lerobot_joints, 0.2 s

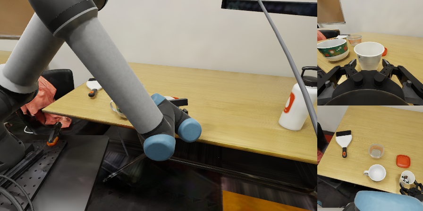R joints -272 -43 103 -111 -25 -132, 343 -528 64, 91 24 -34, 26 -97 0, 85. Camera -357 -517 518, 85 4 -52, 4 -100 0
{"j1.pos": -271.5, "j2.pos": -43.4, "j3.pos": 103.2, "j4.pos": -111.1, "j5.pos": -25.4, "j6.pos": -131.5, "grip.pos": 100}

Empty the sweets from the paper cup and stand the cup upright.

{"j1.pos": -270.8, "j2.pos": -42.9, "j3.pos": 103.4, "j4.pos": -112.9, "j5.pos": -25.0, "j6.pos": -130.3, "grip.pos": 100}
